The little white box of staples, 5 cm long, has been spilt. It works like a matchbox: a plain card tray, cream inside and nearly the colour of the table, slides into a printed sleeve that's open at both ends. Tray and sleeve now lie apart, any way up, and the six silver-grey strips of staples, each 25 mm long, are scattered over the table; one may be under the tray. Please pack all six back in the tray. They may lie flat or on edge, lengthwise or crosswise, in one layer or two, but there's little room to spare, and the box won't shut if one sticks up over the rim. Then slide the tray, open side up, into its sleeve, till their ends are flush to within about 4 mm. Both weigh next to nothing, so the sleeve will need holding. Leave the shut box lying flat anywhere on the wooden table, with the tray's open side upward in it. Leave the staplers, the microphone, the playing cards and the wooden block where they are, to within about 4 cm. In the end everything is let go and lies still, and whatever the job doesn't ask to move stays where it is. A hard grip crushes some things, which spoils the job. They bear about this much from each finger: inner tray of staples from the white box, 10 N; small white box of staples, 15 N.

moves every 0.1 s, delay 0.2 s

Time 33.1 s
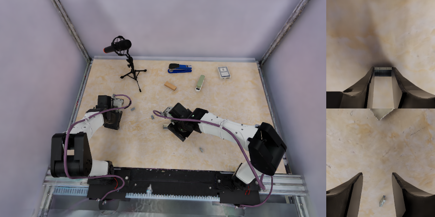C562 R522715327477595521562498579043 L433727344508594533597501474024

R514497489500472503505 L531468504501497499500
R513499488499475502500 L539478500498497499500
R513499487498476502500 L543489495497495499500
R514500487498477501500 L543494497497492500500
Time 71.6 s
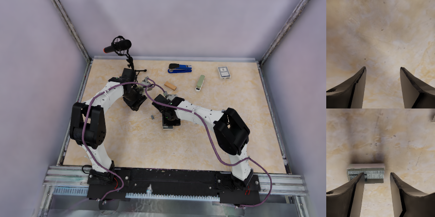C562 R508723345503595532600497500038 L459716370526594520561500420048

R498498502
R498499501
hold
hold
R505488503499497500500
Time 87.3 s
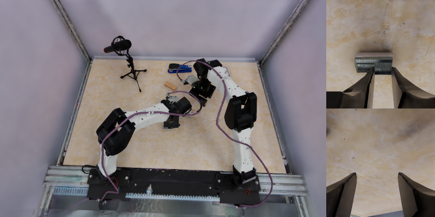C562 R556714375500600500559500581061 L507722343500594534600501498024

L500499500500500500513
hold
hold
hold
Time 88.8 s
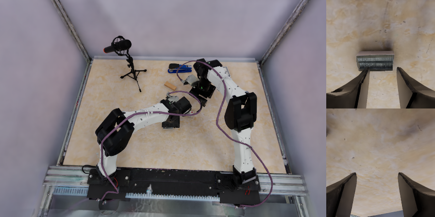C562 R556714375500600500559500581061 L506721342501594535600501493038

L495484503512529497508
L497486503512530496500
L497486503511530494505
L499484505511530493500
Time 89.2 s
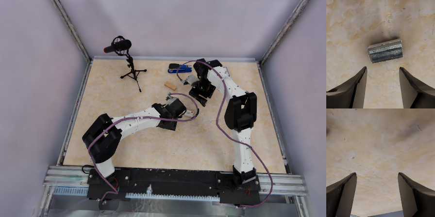C562 R556714375500600500559500581061 L502717340510591540596502471047

L500484505512530492505
L498485506512530491500
R487500495500497500500 L498486505512531491505
R475499490500493500500 L499486505511531490500
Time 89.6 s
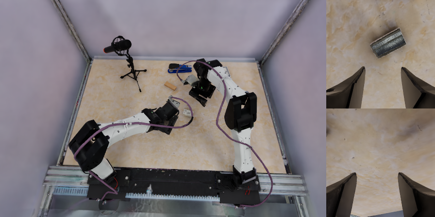C562 R556714375500600500559500581061 L499715338525588541585501447052

R464499485500489500500 L501485505511530490505
R454499480500486500500 L502486504510528490500
R457498482500487500500 L504487503509525491500
R459498483501487500500 L504488502508524490500
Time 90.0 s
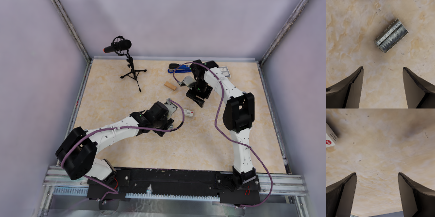C562 R551714372500600500554500584061 L495714338540583539569501428057

R461497484501488500500 L502488501508525490500
R467497487501490500500 L502489501507522491500
R464500487501489500500 L501488500508525489500
R466501489501489500500 L502487499508526489500
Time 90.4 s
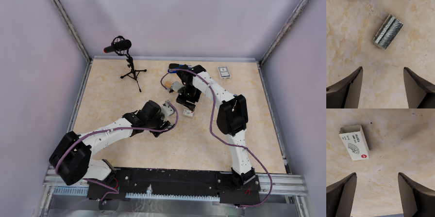C562 R538715367500600499543500590061 L493713337551580533555500416058

R474500493501491500500 L502489498507523490500
R480505496501493500500 L502488498506524489500
R487509498501496501500 L502490495506525489500
R492508501502497501500 L500492495505522490500
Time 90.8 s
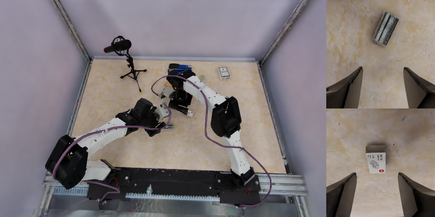C562 R528717363501600499533501594061 L491711337561575526539500408058

R493506502502498501500 L498494492504525490500
R494503500 L498494489503527489500
R494500500 L499494490502523490500
R494500500 L501497491502519491500
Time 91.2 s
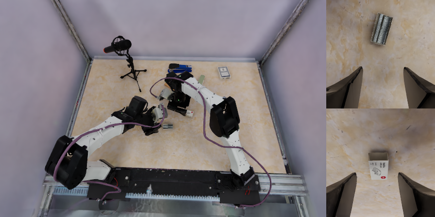C562 R527719363501600499532501595061 L489710337569570516523500403058

R495500499 L505500493501515492500
R495500499 L504502495501513493500
R495500500 L502505496500511493500
R497500500 L501506496500510494500
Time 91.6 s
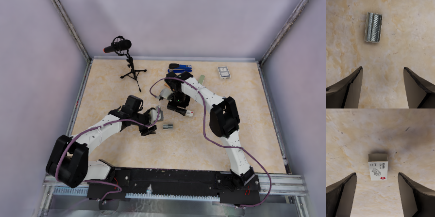C562 R527719363500600499532501595061 L488710336574567507509501400058

L502504496500509494500
L503502495499507495500
L503500495499505495500
L503500495499504495500
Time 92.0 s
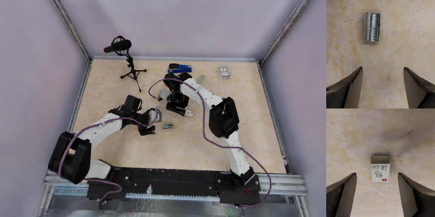C562 R525719363500600500530500595061 L487712336576565503503502400058

L503500495498504496500
L503500496498504496500
L502499497499503496500
L502499498499502497500
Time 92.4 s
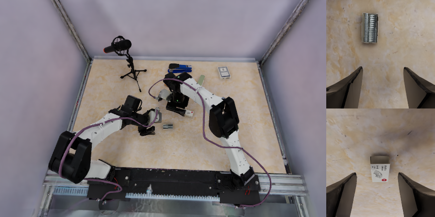C562 R526719363501600500530500595061 L488712335577564502501501400058

L501498498
L501500498
hold
hold
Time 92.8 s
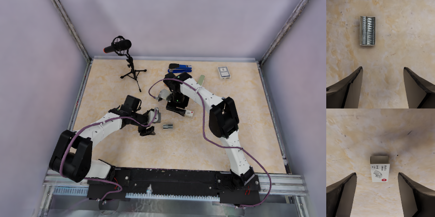C562 R526719363501600500530500595061 L488712335579562499499500400058

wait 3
R502505502
R503509503
R504513503
R505514500
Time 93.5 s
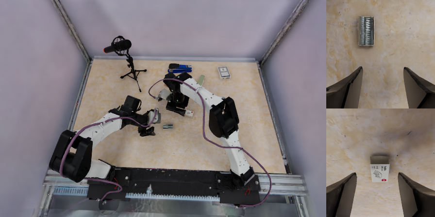C562 R525719363500600500530500595061 L488712334579562499498500400058

R506516498
R506515498
R505515498
R505513497
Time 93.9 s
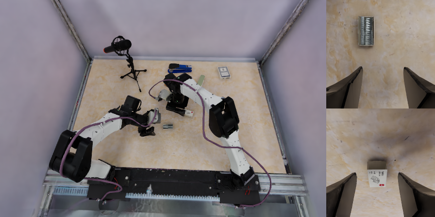C562 R525722364499600501530499595061 L488712334579562499498500400058

R505513497
R505513497
R505511497
R505510496
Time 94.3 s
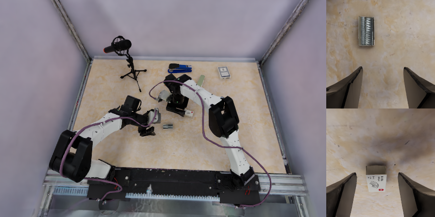C562 R525724365499600502530499595061 L488712334579562499498500400058

R505508496
R505507496
R505507495
R506506495
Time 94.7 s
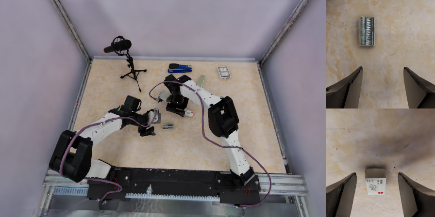C562 R525725365499600502530499595061 L488712334579562499498500400058

R505505496
R503502498
hold
hold
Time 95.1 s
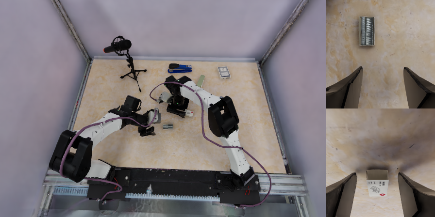C562 R526727364500600500530500595061 L488712334579562499498500400058

hold
R500500499500500500471
R500500499500500500471
R499499500500500500479
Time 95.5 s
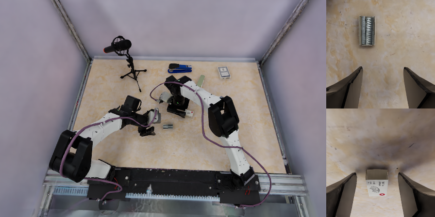C562 R527727364500600500530500595057 L488712334579562499498500400058

hold
R499498501
R499498501
R499498501
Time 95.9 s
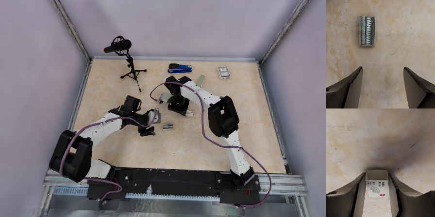C562 R527727363501600500530500595032 L488712334579562499498500400058

R499498501500500501494
R499498501500500501494
R499498501500500500495
R499498501
R499498501
R500495500500505500506
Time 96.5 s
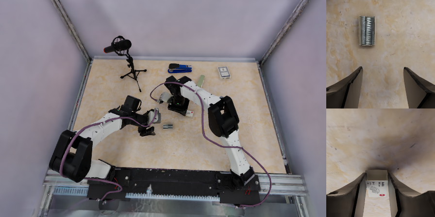C562 R527727364501600500530500595031 L488712334579562499499500400058

R501491498499510500500
R501491498499517500500
R501492498499524500500
R502496497499528500500
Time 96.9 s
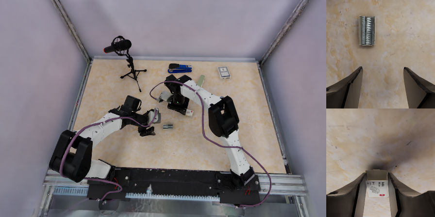C562 R526725364500600501533499594031 L488712334579562499499500400058

R502499496498531500500
R502499495498532500500
R500498496499532500500
R499497496499532500500
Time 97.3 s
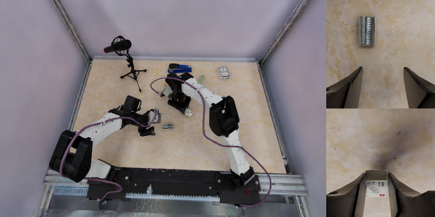C562 R527723364500600501554499584031 L488712334579562499499500400058

R499497496499533500500
R498497497499533500500
R499498497499533500500
R499498497499533500500
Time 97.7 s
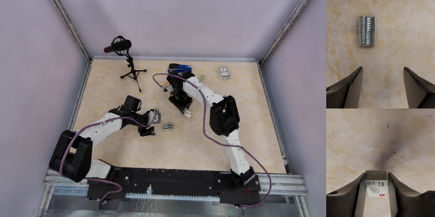C562 R527722364500600501575500566031 L488712334579562499499500400058

R499498496499533500500
R498498496499533500500 L511501505500500500507
R498497496499533501500 L522502509500501500507
R498496495499532501500 L533505517500501500511
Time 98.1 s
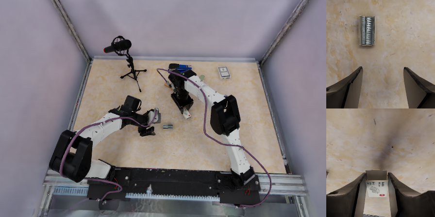C562 R526721363500600500591500542031 L488712334579562499499500400059

R499496495500532501500 L541508523500501500506
R499496494500525500500 L533503525
R498494495500525501500 L528506524504498499500
R496489498502524502500 L522509521504498498500
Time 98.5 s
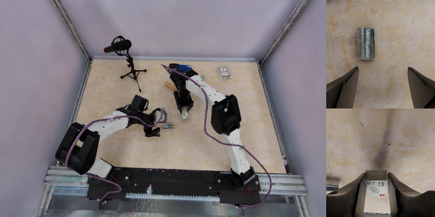C562 R526722362501600499599499516031 L496715336578563496496497400070

R497488499502521502500 L519510518503499499500
R498488498502523502500 L515512515
R498487499503523502500 L511510514503499499500
R498487498503521502500 L510507513504500498500
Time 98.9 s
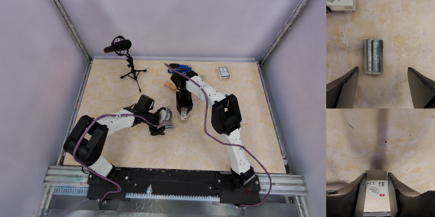C562 R526723361502600497600498496031 L501720338578563497498497400070

R497486499504524503500 L508509510503500499500
R497486499504525503500 L506510507
R497487500504522503500 L505510504
R497487501504524502500 L504509503
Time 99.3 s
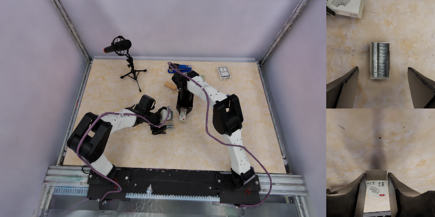C562 R526723360502600497597497478031 L502721341579562499499500400070

R496488501503526502500 L503507501
R497489499503529502500 L503507500
R497489498503531502500 L502507500
R498488498503532502500 L502507500
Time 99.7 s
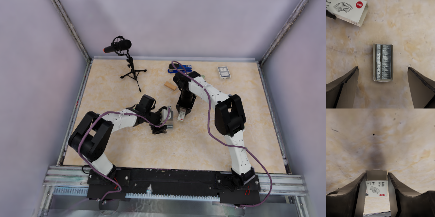C562 R525722360502600497591497458031 L503722342579561499499501400070

R497487500504533502500 L502507499
R496488500504533503500 L502504500
R495489499503533502500
R496489499503525502500
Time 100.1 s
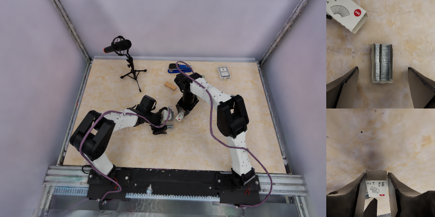C562 R525722359502600497576496435031 L503724341578562499498500400070

R496490501503516502500
R498491501503510502500
R499491500503506502500
R500491499502504502500
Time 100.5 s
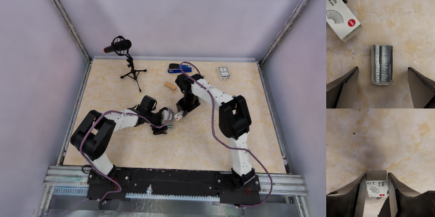C562 R524722359502600498561497421031 L503724342578562499498500400070

R500490499502503502500
R500490500502502502500
R499493500
hold
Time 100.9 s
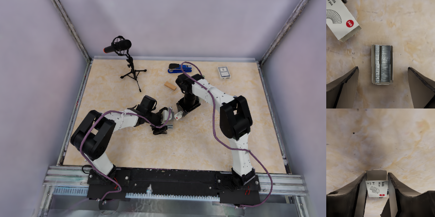C562 R524720359501600499558499419031 L503724342578562499498500400070

R500503499
R500504499
R500503499
R500503499
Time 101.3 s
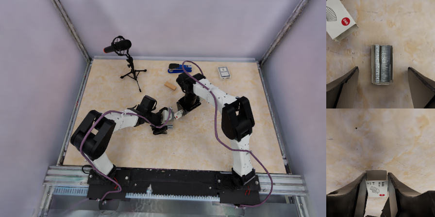C562 R524718359500600501557501418031 L503724341578562499498500400070

R501503499
R501503500
R501502500
R500502500
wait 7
L500499501501500499461
L500499501501500499461
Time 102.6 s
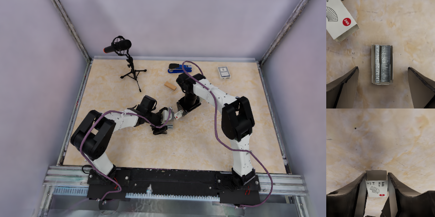C562 R524719359500600500557500418031 L503724341578562499498500400070

L500499500500500499473
hold
hold
hold
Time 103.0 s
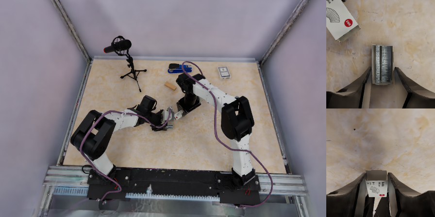C562 R524719359500600500557500418031 L503724342578562499498500400032

hold
L500500499500500500494
L500500499500500500494
L500500499500500500495
hold
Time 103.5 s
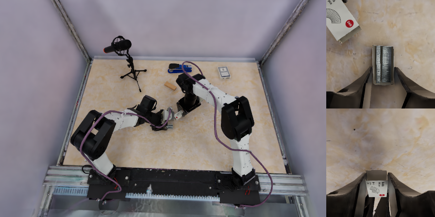C562 R524719359500600500557500418031 L504724342579562499498501400029

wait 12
R498506499 L499496499500497499500
R497511498 L499493500500494499500
R496515497 L499491500500492499500
R496518496 L500490503500486498500
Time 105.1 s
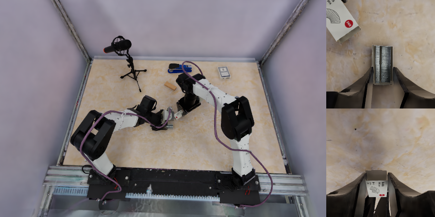C562 R524719359500600500557500418031 L503724342579561500499500400027

R497520493 L501490505502481496500
R497517492 L502491506502482496500
R497513493 L503490509503479496500
R497510494 L504487514505475495500
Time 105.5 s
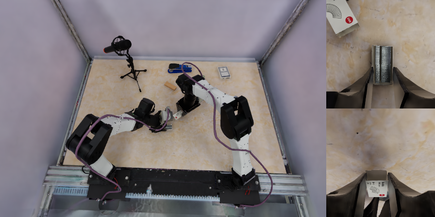C562 R523722359499600501557501418031 L502723340579561507511498401027

R498509494 L503488514506472494500
R498509493 L501487515506469493500
R499508494 L501487519507467493500
R499505496 L500488520507466493500
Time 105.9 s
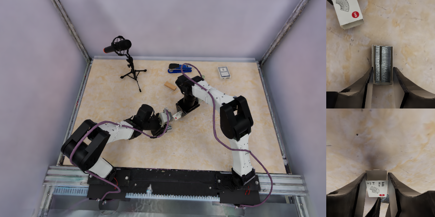C562 R523723359499600501558501418031 L502723339578559523530497405027

R500502499 L500490519508469493500
L499492519507471493500
L498492517506478495500
L498492516505485496500
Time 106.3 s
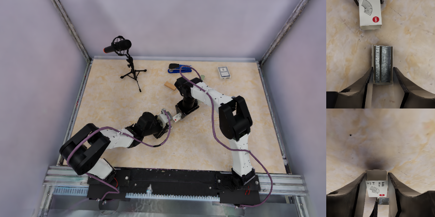C562 R522725358500600500558500418031 L502723340571555544553499415027

L499493514504490498500
L500495511504493499500
L500497508503495499500
L501497507503496499500
